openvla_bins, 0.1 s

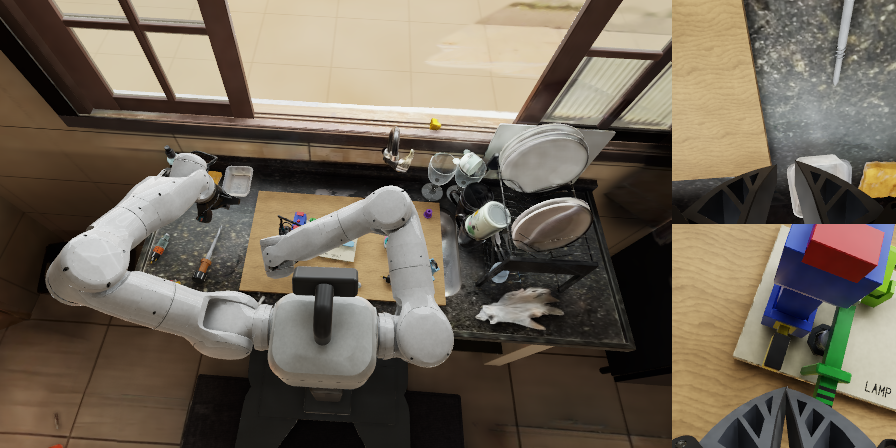R -126 94 1224, 9 2 100, 98 -17 -9, 0. L -341 -57 1155, 5 20 98, -99 -14 8, 20. Camera 1209, 1 -47 -88

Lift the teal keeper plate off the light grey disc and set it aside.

130 128 128 125 128 113 0 128 128 128 128 128 128 56
